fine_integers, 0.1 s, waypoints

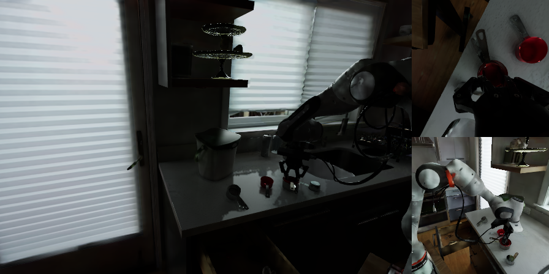R 505 -286 44, -8 9 -99, 97 25 -6, 41. Camera 54 616 537, 76 -59 -29, -61 -80 2
50472,-28601,4362,-18600,-23864,-285,4053

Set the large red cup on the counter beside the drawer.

50395,-28380,7523,-18677,-23905,-351,5715
